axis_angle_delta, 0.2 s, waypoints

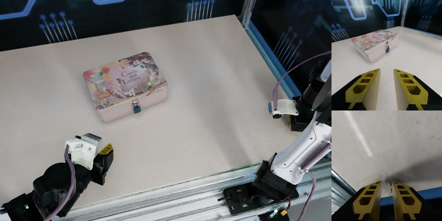R 179 -507 14, -4 -2 -100, 94 -35 -3, 19. L 197 92 114, 78 -53 -32, -57 -82 -2, 26. Camera -103 -8 702, 53 -13 -84, -23 -97 0

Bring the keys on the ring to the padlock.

right position: 0.4 -0.3 -0.6; rotation: -0.36 -0.93 0.09 1.4; gripper: 1.8
left position: -0.1 -0.2 0.3; rotation: -0.75 -0.18 -0.64 1.1; gripper: 2.7
